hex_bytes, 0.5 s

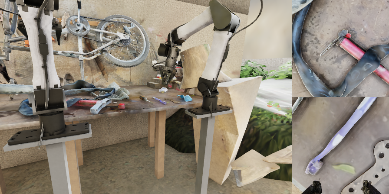R 111 98 808, -23 97 0, 48 11 87, 35. L -424 -96 637, -18 88 45, 92 -2 40, 94. Camera 207, 0 22 98, 100 0 0

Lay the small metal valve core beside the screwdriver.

9DE68B88F830797543A2B800800800800800800000
